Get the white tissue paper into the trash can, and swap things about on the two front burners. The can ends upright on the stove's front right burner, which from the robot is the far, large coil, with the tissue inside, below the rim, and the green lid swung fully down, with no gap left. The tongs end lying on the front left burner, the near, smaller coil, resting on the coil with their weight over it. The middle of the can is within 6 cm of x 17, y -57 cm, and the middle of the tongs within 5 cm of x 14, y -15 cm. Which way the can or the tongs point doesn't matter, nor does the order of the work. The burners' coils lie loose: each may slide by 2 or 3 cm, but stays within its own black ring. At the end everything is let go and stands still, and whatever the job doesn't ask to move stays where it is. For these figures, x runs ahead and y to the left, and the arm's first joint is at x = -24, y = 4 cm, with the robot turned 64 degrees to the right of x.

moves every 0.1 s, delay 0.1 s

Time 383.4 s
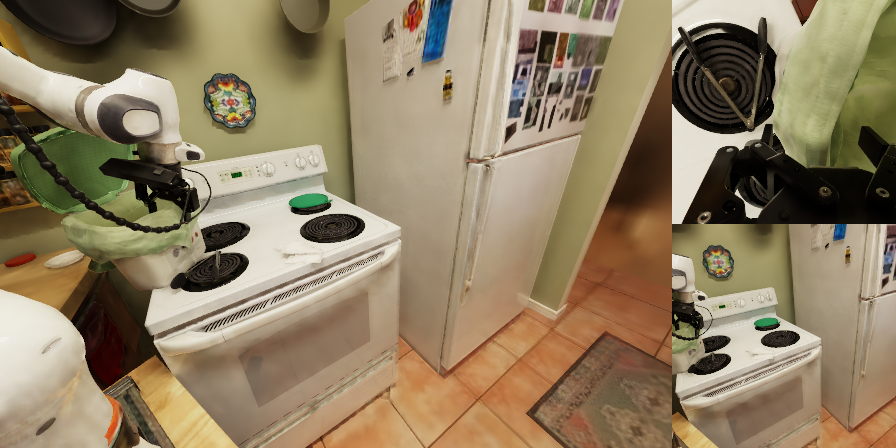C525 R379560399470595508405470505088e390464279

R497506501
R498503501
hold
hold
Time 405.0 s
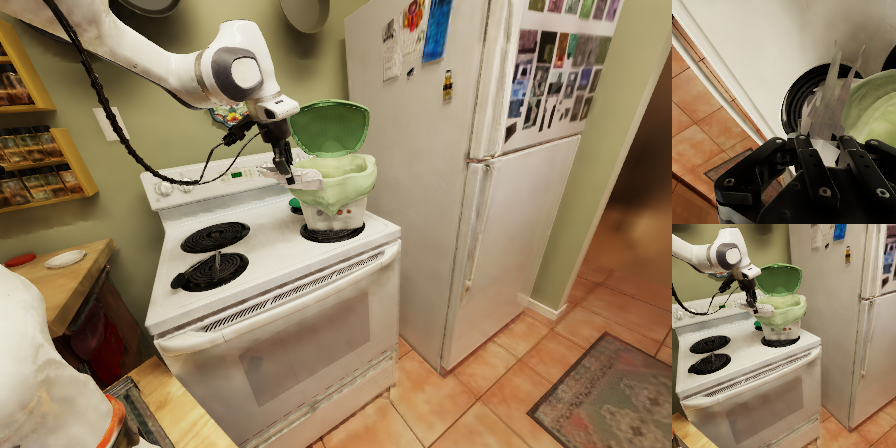C525 R463541420509596525499475597023e402463298

R507474508503497502490
R501493503
R498504500
hold
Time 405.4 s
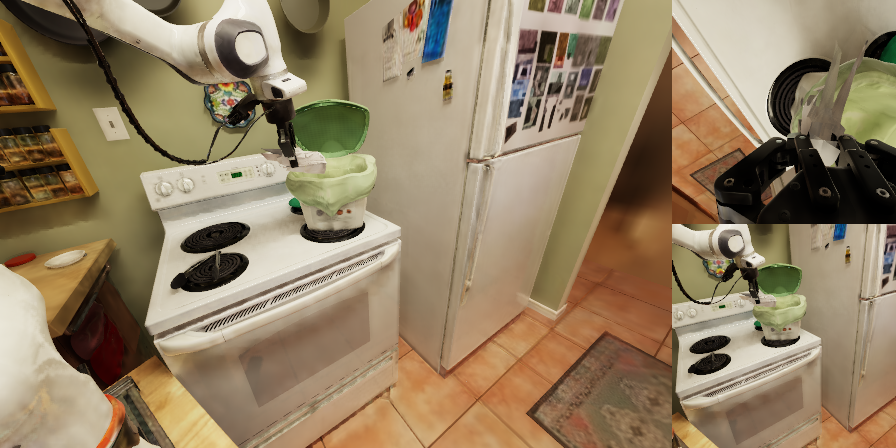C525 R466532422506596529497472596023e404463299

hold
hold
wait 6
R508499512501499500490
R517498525502498500490
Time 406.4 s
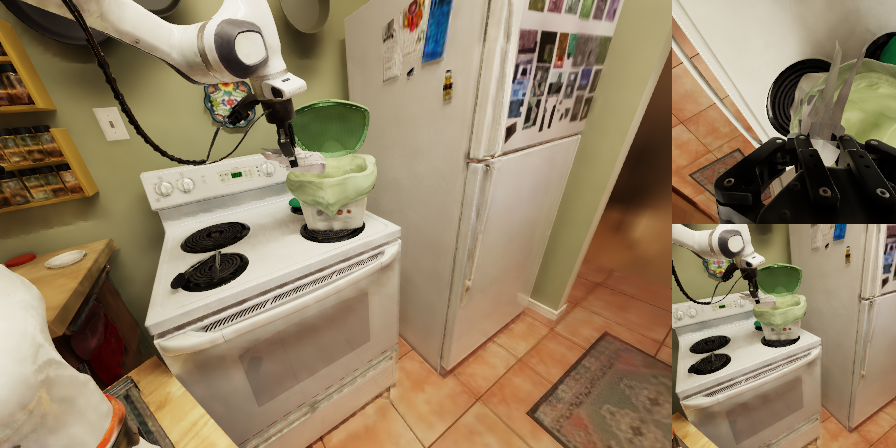C525 R466532423506595529496471596023e404464300

R524498533502498501490
R517500523
R515497520502499501490
R516496523
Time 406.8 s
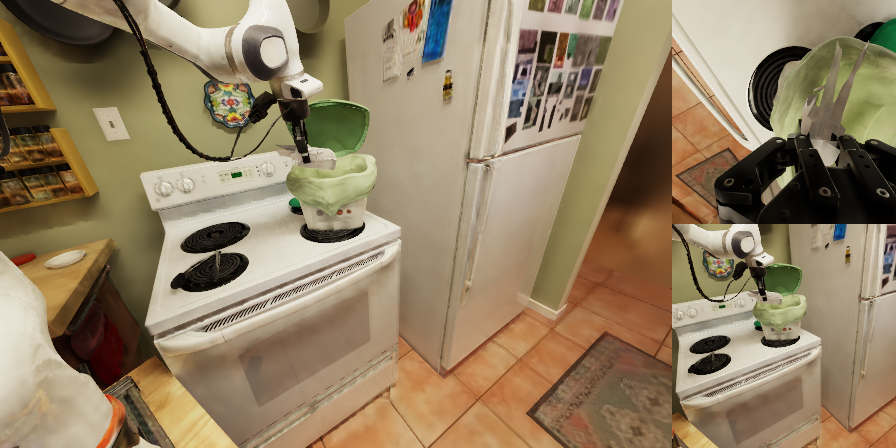C525 R474531433505595532494469595023e412466308

R523499531502499500490
R517502523501499500490
R514506520501499500490
R513510522
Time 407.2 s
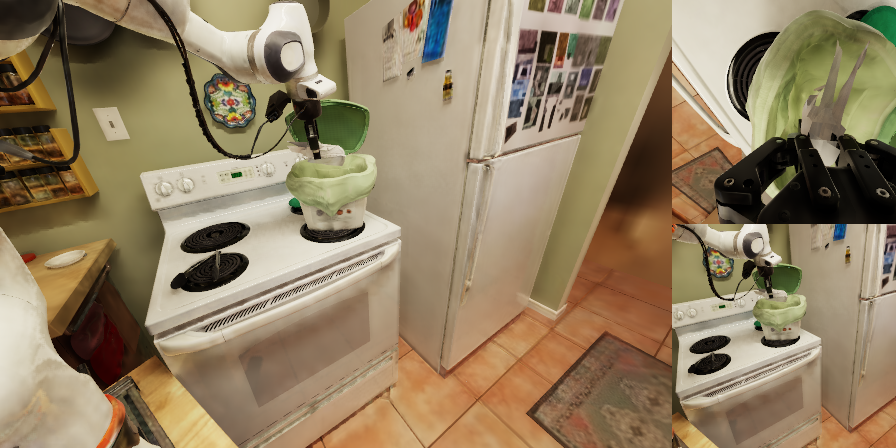C525 R481531442504594535493466594023e419469317

R518516530500499501490
R514524528
R507527520498499500490
R502529516
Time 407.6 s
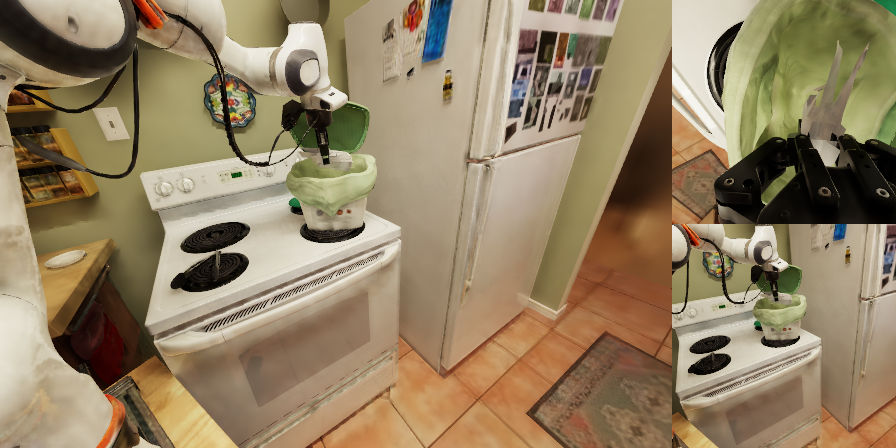C525 R487539452502594534492466594023e426475325

R503530516
R504529513499501499490
R502525509
R500513506
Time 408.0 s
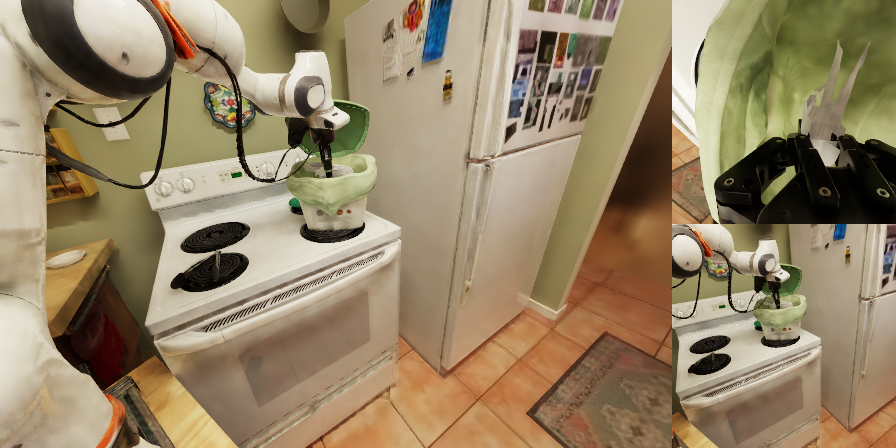C525 R488551457502595533492468594023e429479330

R502511504
R502512504
R501515505
R501513505499500499490
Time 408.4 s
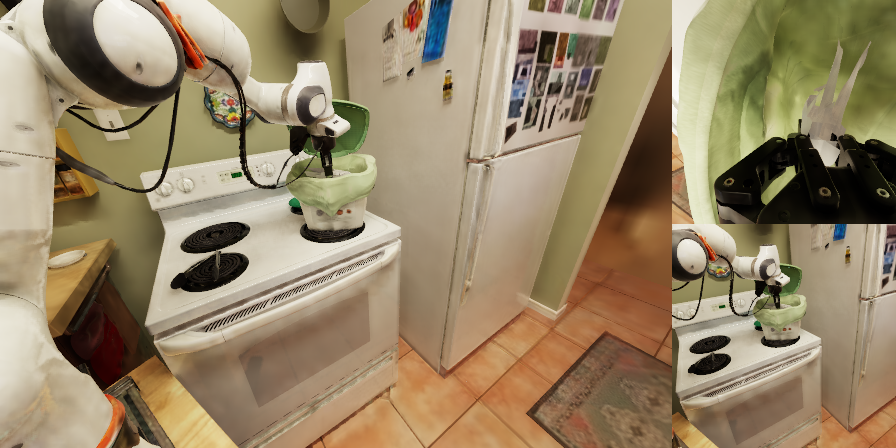C525 R488556459502595532492468594023e430481332

R500509503
R500507503
R501508503
R501508503
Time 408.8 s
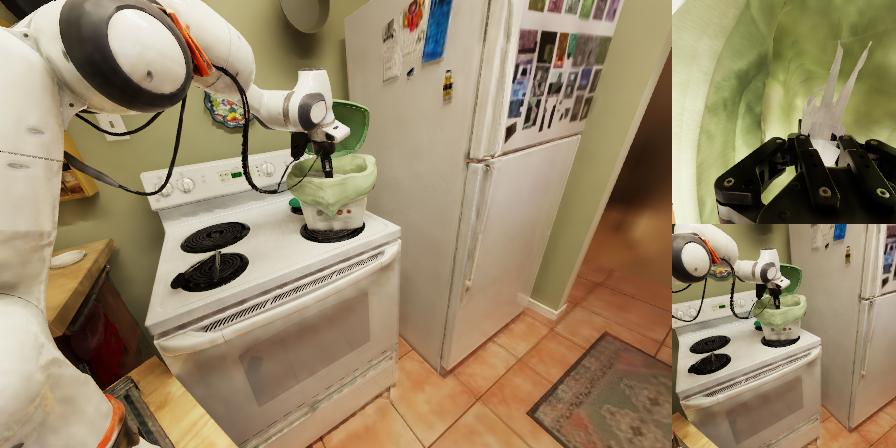C525 R488559460502595532492469595023e431482334

R501509503
R501505503
R501502502
hold
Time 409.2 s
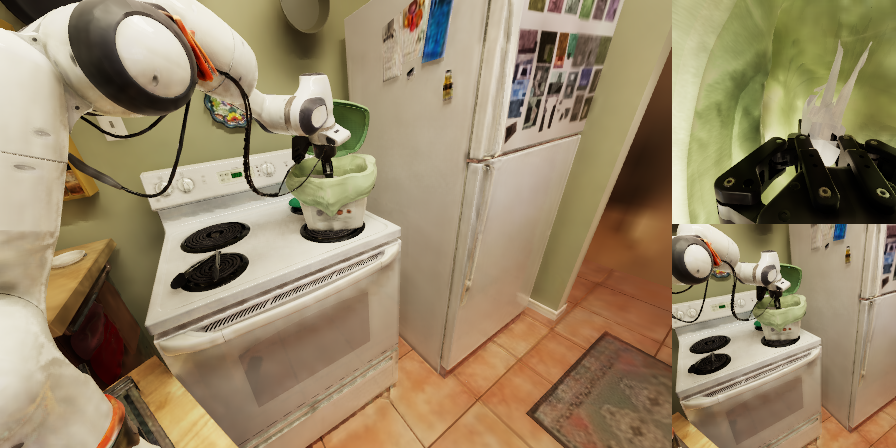C525 R488562460502595532492469595023e432483335

hold
R500502500
hold
hold
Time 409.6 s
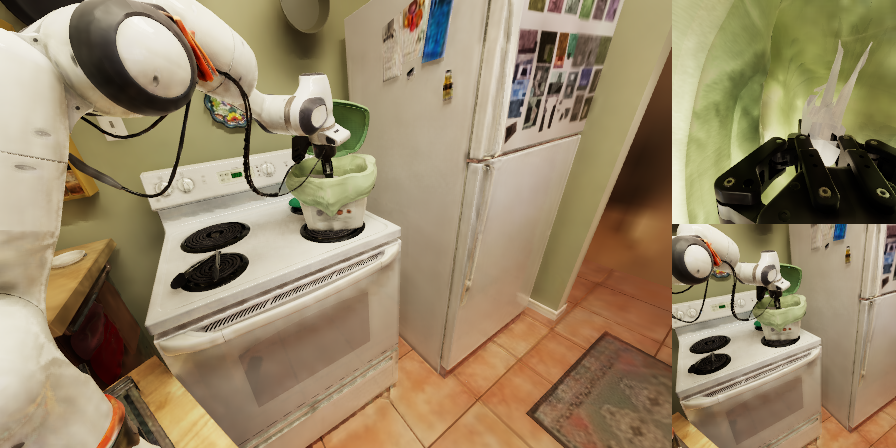C525 R488562460503595531492469595023e432483335

hold
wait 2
R500500500500500500539
R500500500500500500539
R500500500500500500539
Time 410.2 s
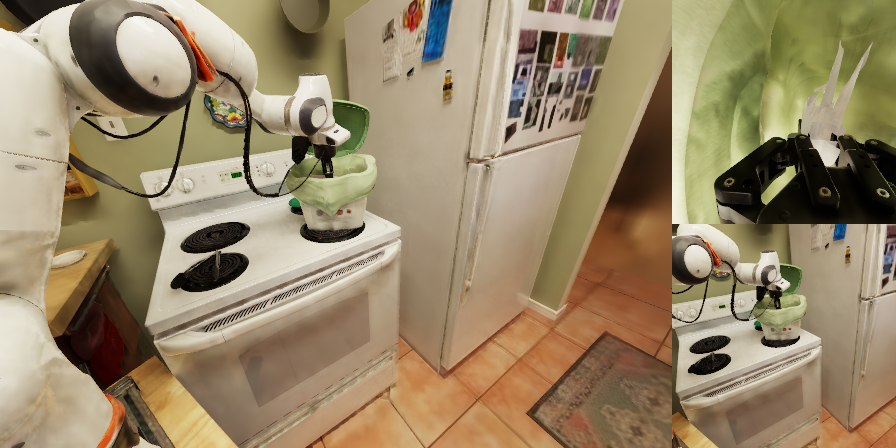C525 R488562460503595531492469595023e432483335

R500500500500500500531
R500500500500500500522
R500500500500500500514
R500500500500500500505
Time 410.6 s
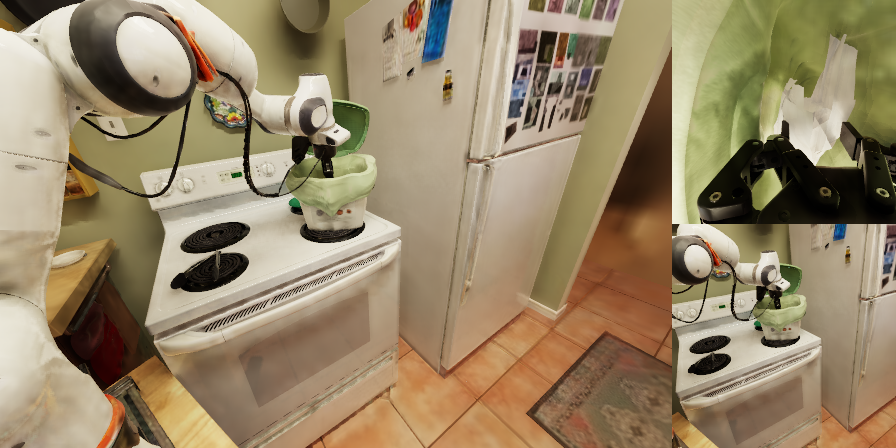C525 R488562460503595531492469595059e432483335

hold
hold
hold
hold
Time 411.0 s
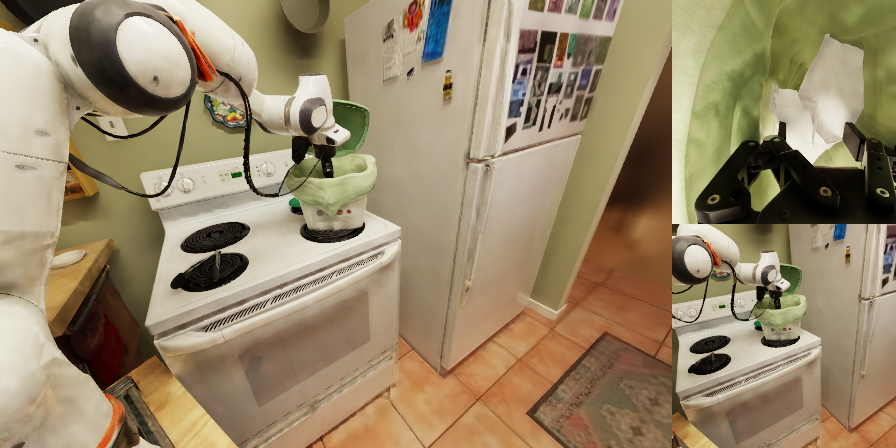C525 R488562460503595531492469595062e432483335

hold
hold
hold
R499478492
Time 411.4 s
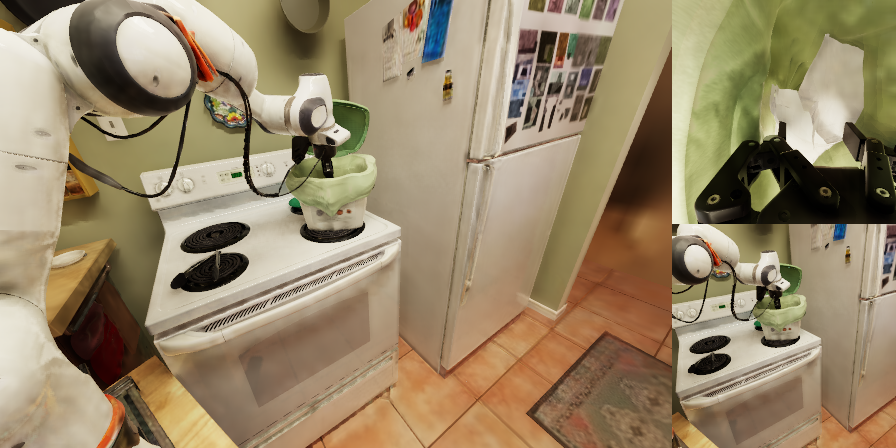C525 R488562460503595531492469595062e431482334

R499456484
R497441476
R496446477
R497454479504503503500
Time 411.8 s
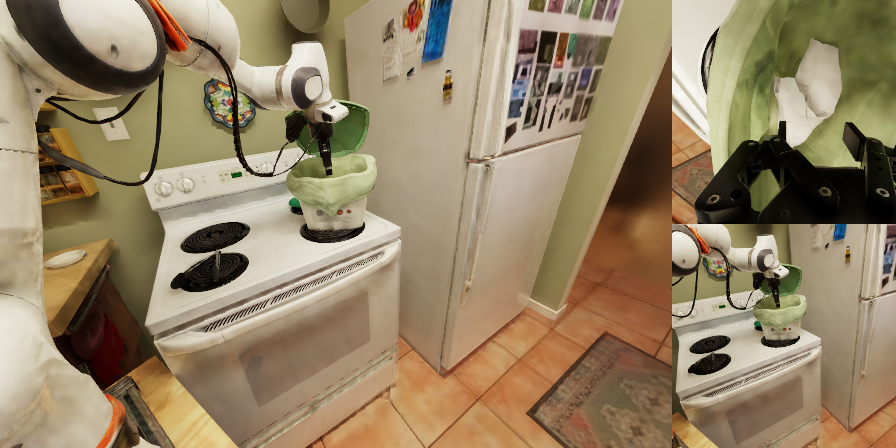C525 R488546455504595532492469595062e428478329

R498453478509507504500
R497450473512509504500
R494451474512509504500
R495451482512506502500
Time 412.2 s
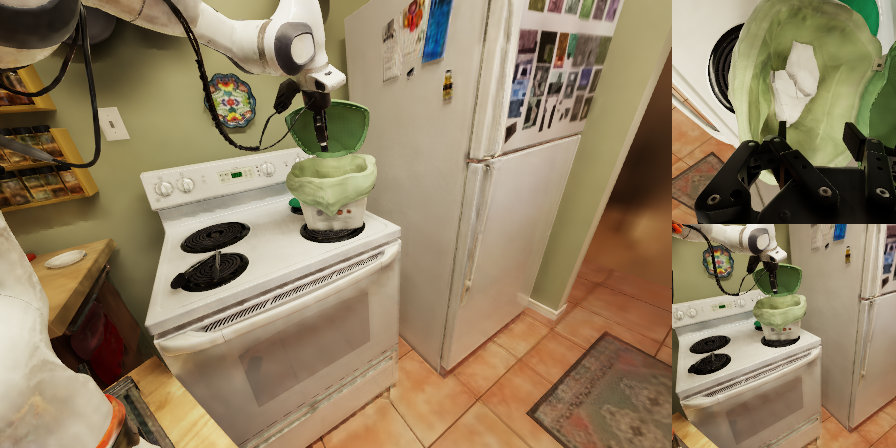C525 R487522445504590544504456590062e420470316

R498449487512503501500
R498448496512501500500
R500449503512499500500
R501458525507499500500
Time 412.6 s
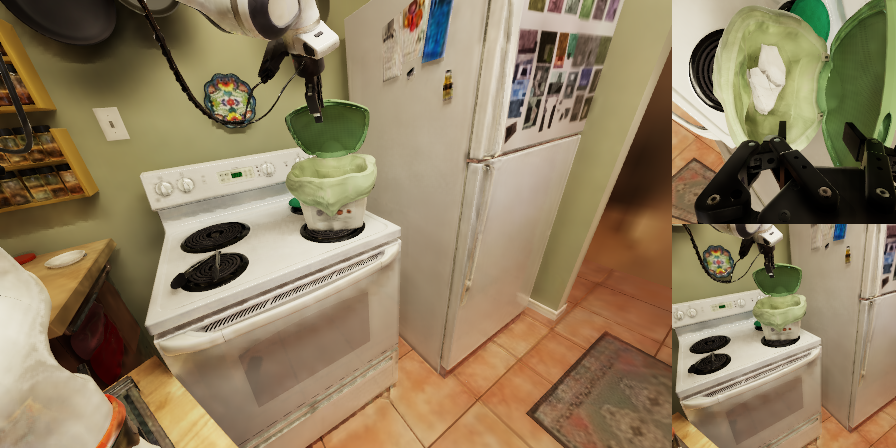C525 R487503440506582557509443582062e413466307

R503468540
R503482540
R504489526
R501491511
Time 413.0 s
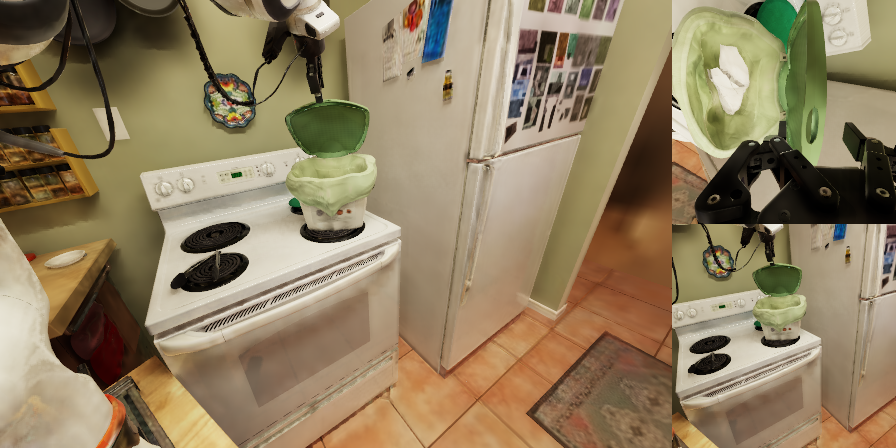C525 R488489454506578562508438578062e421470317

R498491510
R500495511
R501497509
R500496507
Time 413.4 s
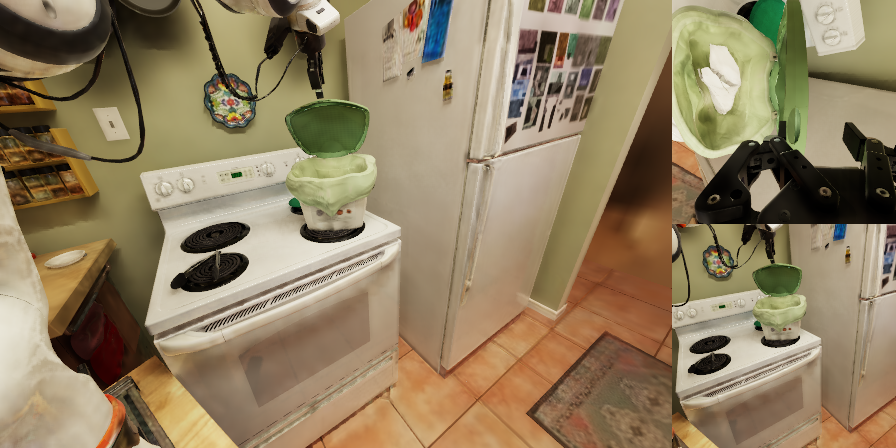C525 R488486458506578562508438578062e424472321

R499496506
R500496506
R500497507
R500497504
